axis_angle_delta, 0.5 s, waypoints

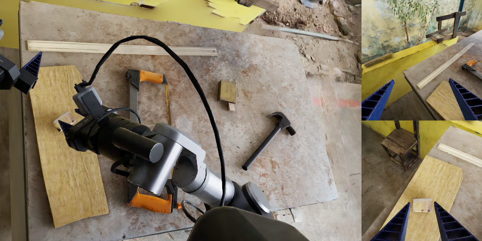R 369 160 80, 39 57 -72, 83 -56 0, 46. L 438 313 204, 92 -27 -27, -28 -96 -1, 103. Camera 66 238 861, 42 -38 -83, 15 -87 47

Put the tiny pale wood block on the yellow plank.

right position: 13.4 -12.9 -0.7; rotation: -0.32 0.01 -0.95 12.0; gripper: 4.5
